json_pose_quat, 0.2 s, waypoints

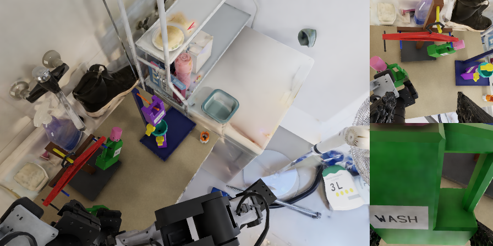R 227 241 187, 64 19 -75, 59 -74 32, 77. L 207 201 512, 67 -1 -74, 25 -94 24, 55. Camera 71 30 987, 32 -23 -92, -58 -81 0
{"right": {"position": [0.227, 0.241, 0.187], "rotation": [0.039, 0.863, 0.361, 0.353], "gripper": 0.077}, "left": {"position": [0.207, 0.201, 0.512], "rotation": [0.068, 0.919, 0.160, 0.354], "gripper": 0.055}}

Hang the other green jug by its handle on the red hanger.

{"right": {"position": [0.239, 0.266, 0.220], "rotation": [0.008, 0.851, 0.326, 0.413], "gripper": 0.036}, "left": {"rotation": [0.067, 0.919, 0.160, 0.354], "gripper": 0.056}}
